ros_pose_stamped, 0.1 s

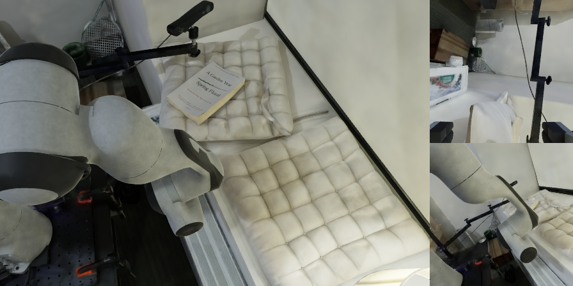R 396 158 55, -9 97 -23, -12 22 97, 78. Camera 419 -383 938, 12 51 -85, 97 -23 0
pose: {position: {x: 0.3963, y: 0.1584, z: 0.0548}, orientation: {x: -0.078, y: 0.780, z: 0.621, w: 0.002}}
gripper: {position: 0.0780}

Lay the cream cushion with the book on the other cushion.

pose: {position: {x: 0.4149, y: 0.1679, z: 0.0334}, orientation: {x: 0.021, y: 0.739, z: 0.673, w: 0.040}}
